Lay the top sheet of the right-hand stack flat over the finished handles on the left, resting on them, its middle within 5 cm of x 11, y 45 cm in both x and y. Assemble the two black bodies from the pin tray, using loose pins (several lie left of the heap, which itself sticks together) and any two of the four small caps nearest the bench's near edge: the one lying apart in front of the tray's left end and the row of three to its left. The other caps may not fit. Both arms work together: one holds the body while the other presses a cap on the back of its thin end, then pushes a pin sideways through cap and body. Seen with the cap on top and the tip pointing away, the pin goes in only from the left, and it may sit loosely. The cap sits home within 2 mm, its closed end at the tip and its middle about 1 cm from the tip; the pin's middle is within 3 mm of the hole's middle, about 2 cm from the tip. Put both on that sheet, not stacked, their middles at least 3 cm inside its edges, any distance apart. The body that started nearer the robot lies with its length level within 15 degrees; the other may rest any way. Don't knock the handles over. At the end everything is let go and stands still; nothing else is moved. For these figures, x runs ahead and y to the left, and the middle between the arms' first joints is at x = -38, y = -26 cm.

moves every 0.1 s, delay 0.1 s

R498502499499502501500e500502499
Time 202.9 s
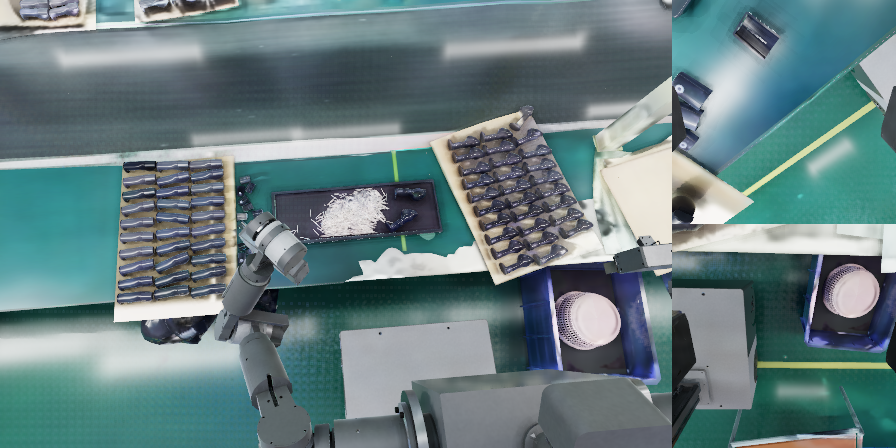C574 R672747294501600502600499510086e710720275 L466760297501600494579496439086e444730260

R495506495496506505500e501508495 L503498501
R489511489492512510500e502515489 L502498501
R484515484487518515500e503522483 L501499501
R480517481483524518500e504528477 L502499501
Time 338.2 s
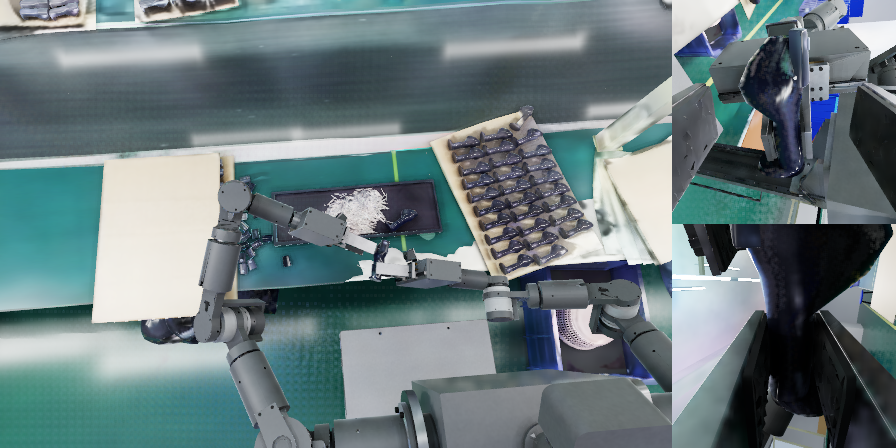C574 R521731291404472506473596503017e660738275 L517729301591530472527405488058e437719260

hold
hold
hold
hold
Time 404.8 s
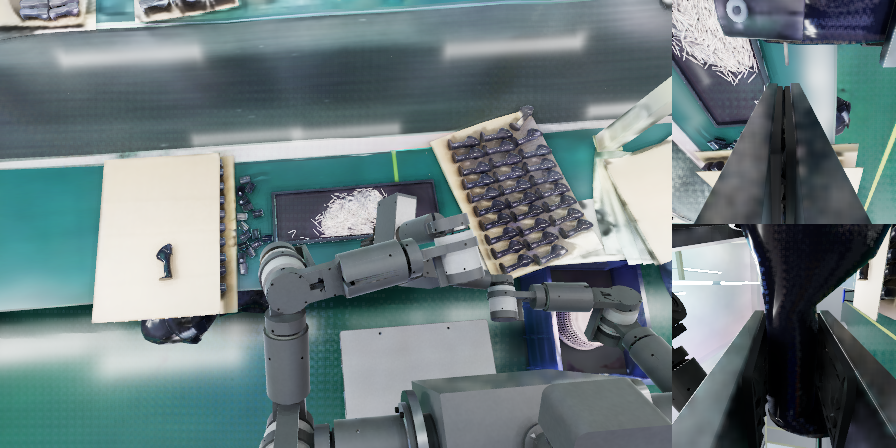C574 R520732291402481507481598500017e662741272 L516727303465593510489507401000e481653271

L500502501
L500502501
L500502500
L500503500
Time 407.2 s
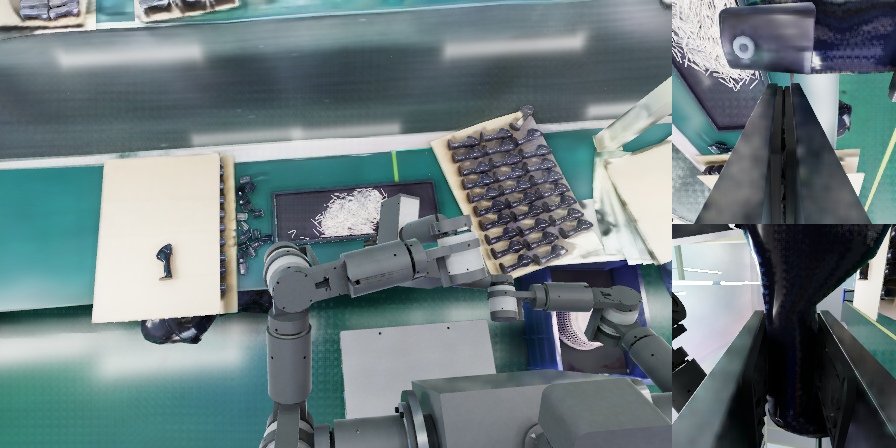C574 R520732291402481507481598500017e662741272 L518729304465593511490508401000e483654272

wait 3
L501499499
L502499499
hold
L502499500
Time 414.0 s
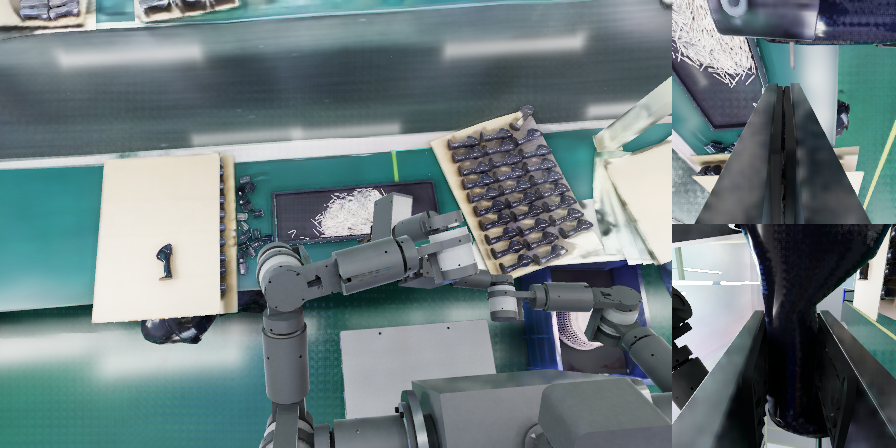C574 R520732291402481507481598500017e662741272 L515730304465593509490506401000e480655272

hold
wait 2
L500502500
L501504500
L500504500
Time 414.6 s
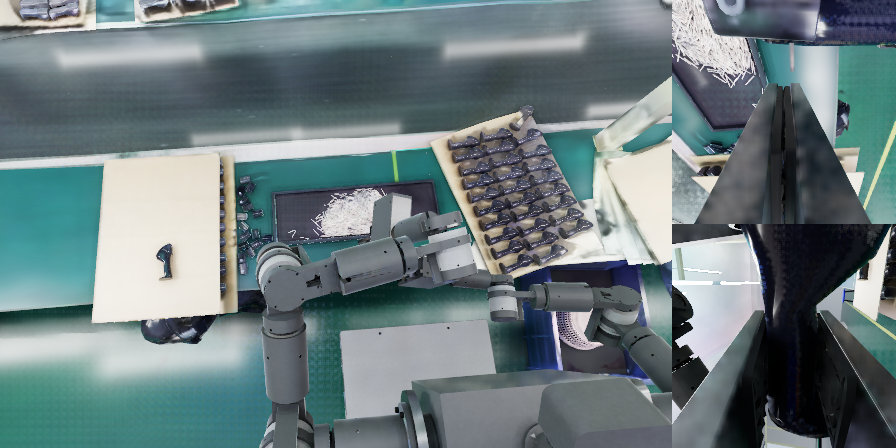C574 R520732291402481507481598500017e662741272 L515730304465593509490506401000e480655272

L500503500
L501502500
L502501500
L502501500
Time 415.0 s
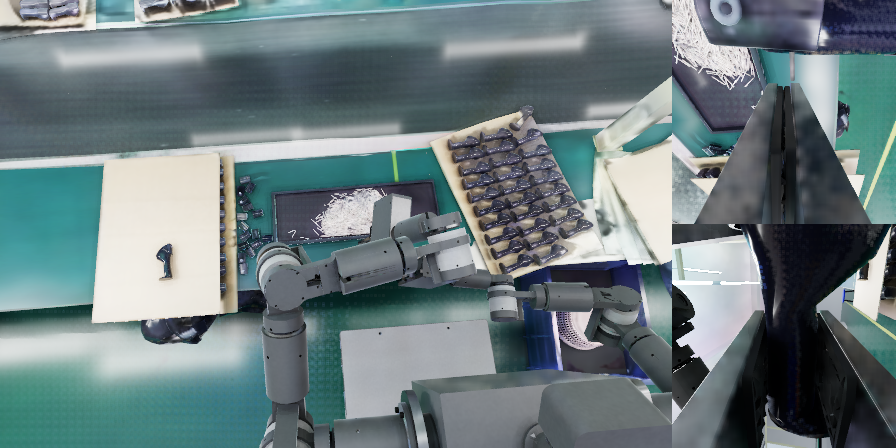C574 R520732291402481507481598500017e662741272 L515731304465593509490506401000e480656272

L503500500
L503499500
L502499500
L502499500
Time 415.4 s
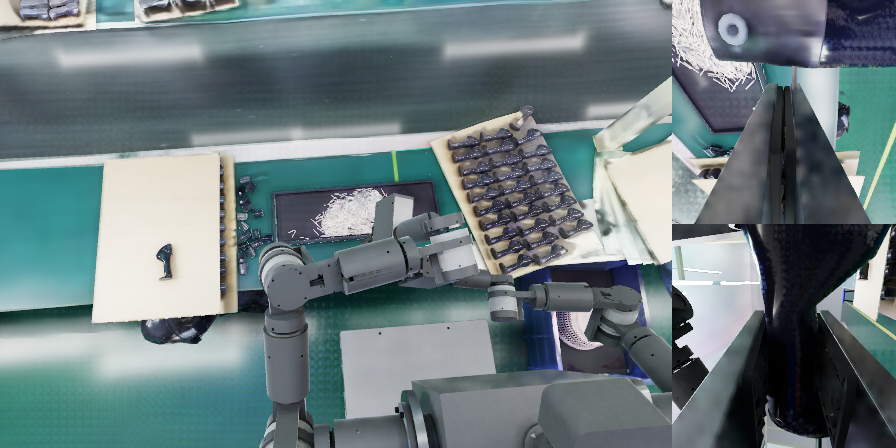C574 R520732291402481507481598500017e662741272 L516732304465593509490506401000e481656273

L502498500
L502497500
L502497500
L501499499
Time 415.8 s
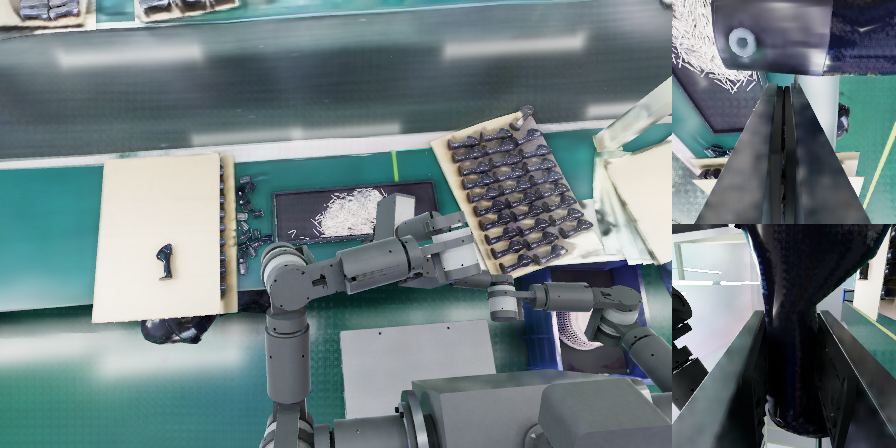C574 R520732291402481507481598500017e662741272 L517731305465593509491506401000e482656273

L501500499
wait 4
L501499500
L502498500
L502498500
L502498500
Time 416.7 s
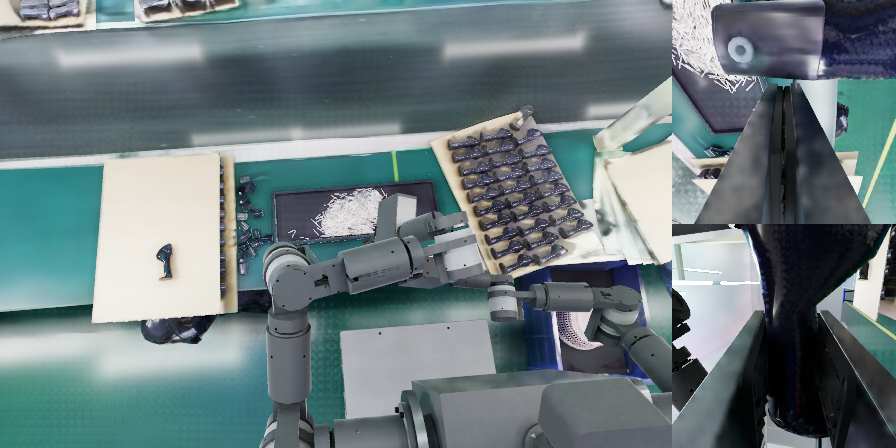C574 R520732291402481507481598500017e662741272 L518731304465593509491506401000e483656272

L502498500
L502498500
L502498500
L502498500
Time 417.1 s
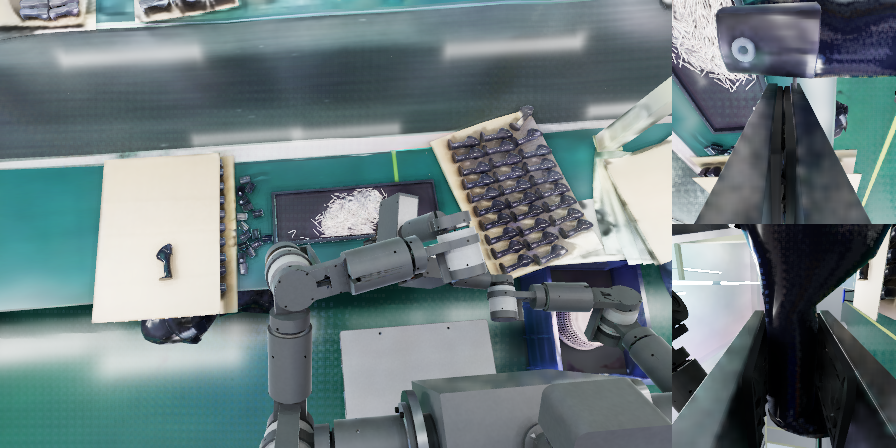C574 R520732291402481507481598500017e662741272 L518730304465593509491506401000e484655272

hold
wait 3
L501499499
L502499499
L502499500
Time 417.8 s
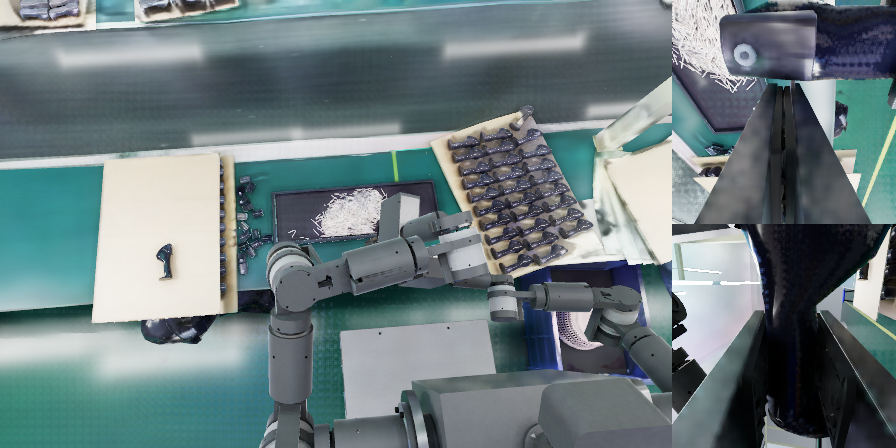C574 R520732291402481507481598500017e662741272 L519730304465593509491506401000e484655272

L502499500
hold
hold
hold
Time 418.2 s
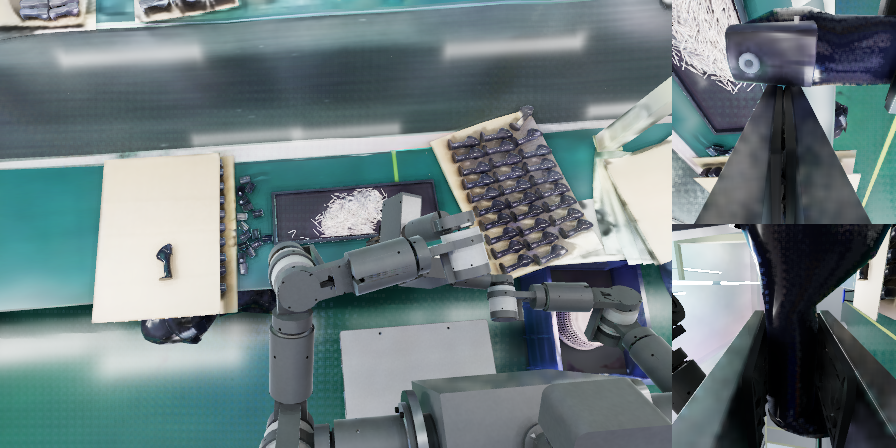C574 R520732291402481507481598500017e662741272 L519729304465593509491506401000e485655272

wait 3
L497500500
L495499500
L496493500
L498489500
L500487499500500500540
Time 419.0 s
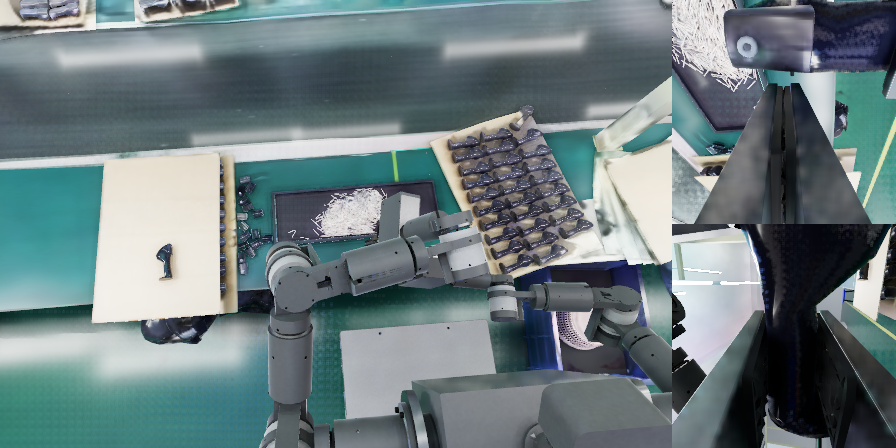C574 R520732291402481507481598500017e662741272 L519728304465593509490506401000e484654272

L502486498500500500540
L503486498501500500538
L502492499501500500516
L501497500
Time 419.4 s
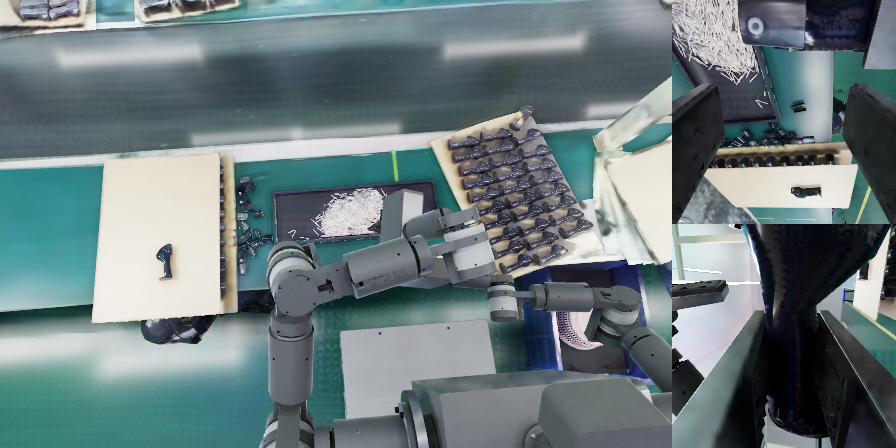C574 R520732291402481507481598500017e662741272 L519722303465593510490507401054e485652270

hold
hold
hold
L501502499497498496500e494504503
L506507496491491486500e481515509
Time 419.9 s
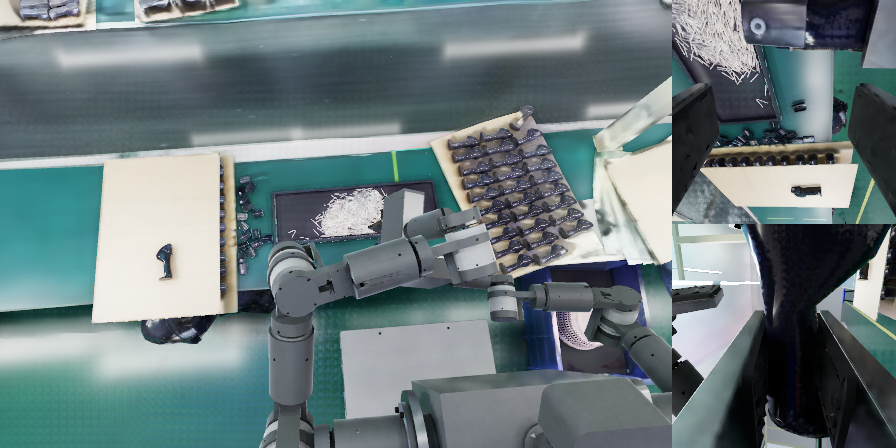C574 R520732291402481507481598500017e662741272 L520722303466594509491507401056e483653271

L510511495484482475500e465530515
L508512497478475467500e452544516
L502509501475470464500e446553511
L493506507474468465500e446556504
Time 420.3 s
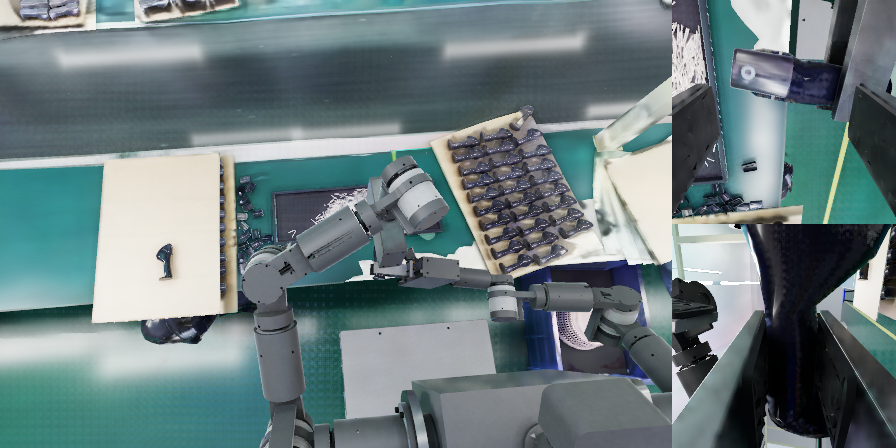C574 R520732291402481507481598500017e662741272 L523725302507598480517480404056e469665275

L484504512475469469500e452553496
L480504513480474476500e462543492
L485503508488484485500e477526493
L494501503495494494500e491510497
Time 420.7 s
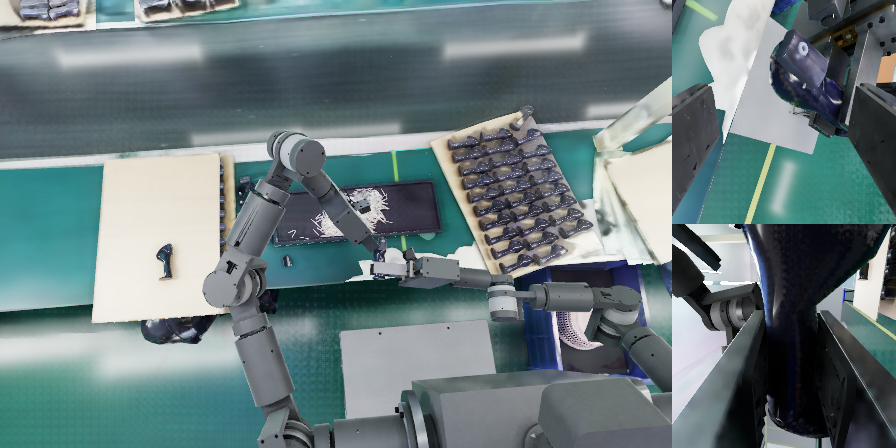C574 R520732291402481507481598500017e662741272 L517727306555576464536440428056e451684275

hold
hold
hold
hold
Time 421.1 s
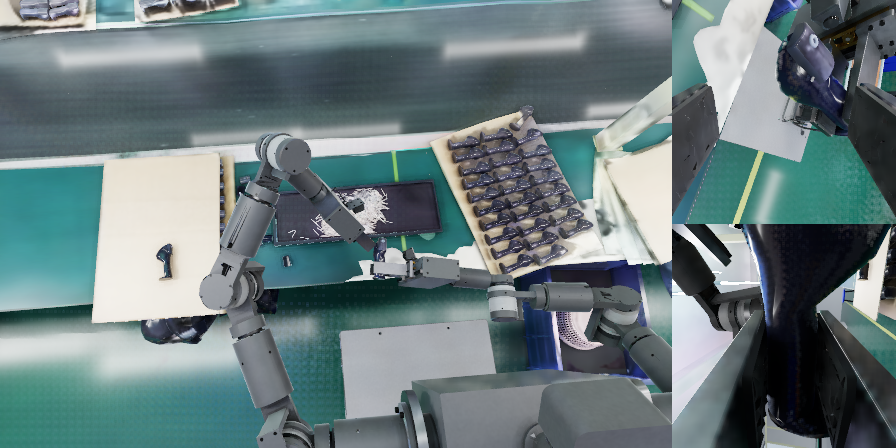C574 R520732291402481507481598500017e662741272 L516728307558573464536437431056e448688273

L503504498498497496500e493508497
L508510494490488486500e474528486
L510511491481477476500e456547470
L504508490474469473500e446555452
L494502492471466474500e448549441
